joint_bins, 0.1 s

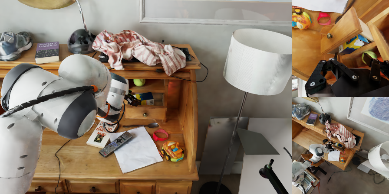R joints -63 24 47 -114 -104 155 116, 692 -234 275, 63 -46 -62, 69 70 19, 76. Camera -282 -397 983, 81 9 -58, 12 -99 1

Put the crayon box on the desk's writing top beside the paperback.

133 134 126 134 127 121 129 220
